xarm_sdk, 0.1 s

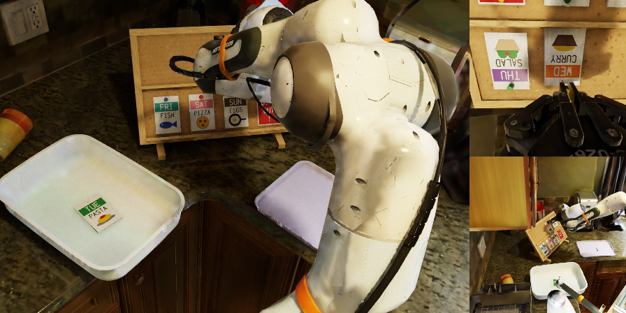R 793 112 232, 80 18 -57, -21 98 1, 8. Camera -255 192 837, 73 -8 -68, -4 -100 8
arm.set_servo_cartesian([792.8, 111.6, 231.6, 178.6, 54.9, -168.8])
arm.set_gripper_position(83)

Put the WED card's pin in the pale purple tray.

arm.set_servo_cartesian([788.5, 107.5, 232.9, 179.1, 54.8, -168.4])
arm.set_gripper_position(3)
